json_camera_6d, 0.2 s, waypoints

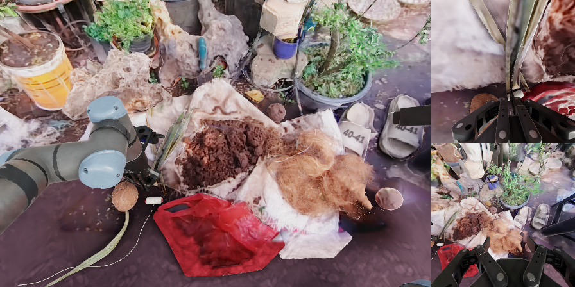R 355 -46 407, -2 -5 100, 100 -3 2, 88. L -217 134 731, 6 67 74, 97 14 -21, 10. Camera 761, 2 -45 -89
{"right": {"position": [0.355, -0.046, 0.407], "rotation": [-0.030, -0.998, -0.053, 0.999, -0.031, 0.019], "gripper": 0.088}, "left": {"position": [-0.217, 0.134, 0.731], "rotation": [0.243, -0.727, 0.642, 0.968, 0.139, -0.209], "gripper": 0.010}}

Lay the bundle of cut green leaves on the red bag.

{"right": {"position": [0.355, -0.046, 0.406], "rotation": [-0.030, -0.998, -0.053, 0.999, -0.031, 0.019], "gripper": 0.088}, "left": {"position": [-0.217, 0.134, 0.731], "rotation": [0.242, -0.728, 0.642, 0.968, 0.139, -0.208], "gripper": 0.016}}
